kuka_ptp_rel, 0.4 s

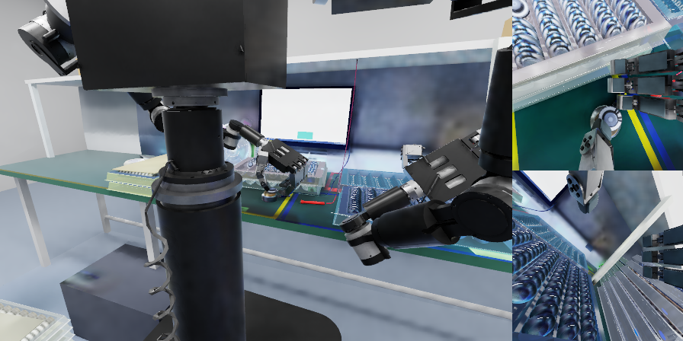R joints 96 -73 -123 -50 86 -127 -10, 344 -467 205, 94 -1 -35, 1 100 0, 114, tips -112 -40 144, -162 -174 130, -137 -196 130, -109 -214 123. L joints -124 -79 -61 43 -85 -67 -71, 392 -2 37, 24 37 -90, 43 -87 -24, 23, tips -112 66 130, -106 109 125, -71 113 123, -50 133 117. Camera -409 -269 353, 88 38 -28, 39 -92 -1

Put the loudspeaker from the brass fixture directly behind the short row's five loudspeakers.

L: PTP_REL {A1 -0.42, A2 0.23, A3 0.09, A4 1.33, A5 0.45, A6 -0.39, A7 -1.93}
L: GRIP(20.4)
L: SET_middle({middle_x 1.7, middle_y -2.4, middle_z -1.3})
L: SET_ring({ring_x 1.1, ring_y -1.7, ring_z -0.7})
